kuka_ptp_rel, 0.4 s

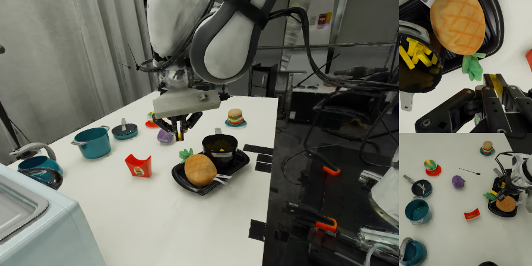R joints 39 12 -23 -138 -21 156 75, 522 121 144, 20 -17 -97, 64 77 -1, 11. Camera 183 480 407, 53 -71 -47, -82 -57 -6

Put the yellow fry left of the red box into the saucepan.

PTP_REL {A1 -4.11, A2 -5.19, A3 -2.10, A4 -7.35, A5 -0.97, A6 2.36, A7 -5.60}
GRIP(0.1)
